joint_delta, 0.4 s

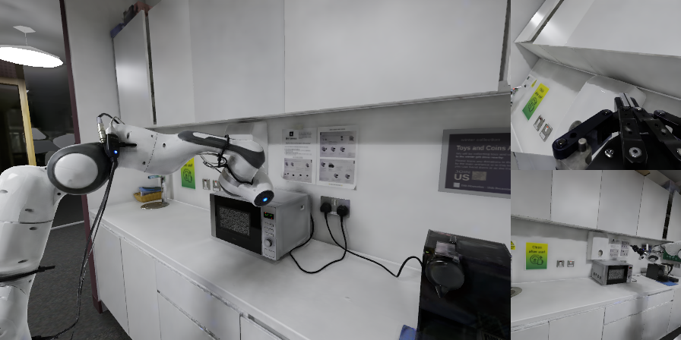R joints -10 19 -11 -92 124 93 31, 748 -16 502, 51 74 45, 53 -68 51, 0. Camera 7 -691 533, 77 63 -13, 63 -78 -2

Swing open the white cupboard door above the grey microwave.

R494585564634767627569501
